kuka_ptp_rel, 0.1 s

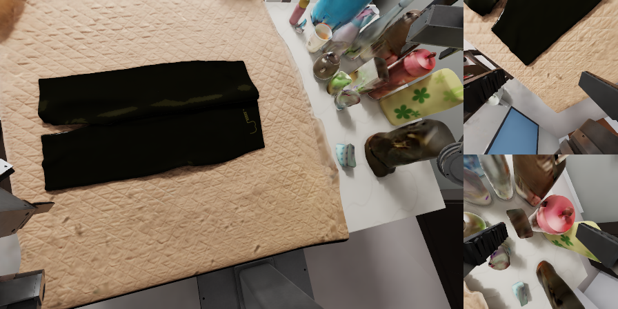R joints 155 -94 -63 -66 -65 103 0, 651 -470 233, 18 -46 -87, -46 -82 34, 91. L joints 48 59 -77 -111 -43 143 -2, 424 541 182, 2 -2 -100, -66 -75 0, 96. Camera 356 238 646, 17 -22 -96, -18 -97 19

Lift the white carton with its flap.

R: PTP_REL {A1 1.37, A2 -0.31, A3 2.88, A4 4.77, A5 -1.32, A6 -2.21, A7 -1.77}
R: GRIP(89.6)
